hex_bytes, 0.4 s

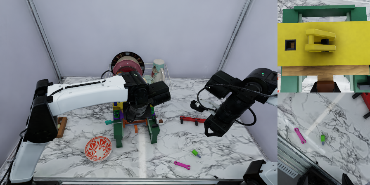R 274 461 339, -12 98 13, 73 0 68, 47. L -5 480 425, -6 88 48, 99 -1 14, 20. Camera 652, 1 64 77, 100 -2 0

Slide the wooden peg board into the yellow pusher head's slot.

8008008008008008007DF8527FE8337FA8067FAFFF
